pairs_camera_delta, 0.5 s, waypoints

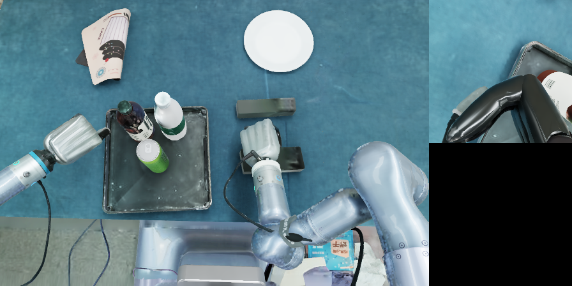R 118 21 812, -6 36 93, -28 -90 33, 81, tips -38 84 125, -46 151 134, -49 80 93, -60 80 76, -71 82 58. L -311 -16 821, 6 4 100, 87 -48 -3, 32, tips 16 86 123, 36 116 149, 41 67 105, 50 71 82, 66 73 70. Camera 866, -1 -26 -97

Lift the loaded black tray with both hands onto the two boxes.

R: position x=-87 y=-30 z=+19 rotation rx=+6.1 ry=+0.6 rz=-35.2 grip=-52 thumb thumb_x=+6 thumb_y=+13 thumb_z=-14 index index_x=-1 index_y=-27 index_z=-2 | L: position x=+2 y=+0 z=+2 rotation rx=+0.0 ry=-0.7 rz=+1.4 grip=-2 thumb thumb_x=+0 thumb_y=+0 thumb_z=+0 index index_x=+0 index_y=+0 index_z=+0 middle middle_x=+0 middle_y=+0 middle_z=+0
